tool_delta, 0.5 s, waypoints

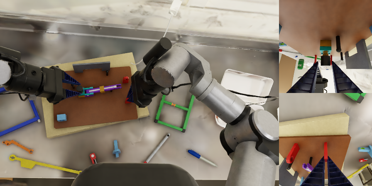R 72 788 248, -26 96 -4, 15 0 -99, 8. L -111 775 272, 69 72 10, -17 2 99, 34. Camera 878, 13 94 32, 99 -14 0

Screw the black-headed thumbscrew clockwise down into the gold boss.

R500500500500500500492 L406496407490545456501
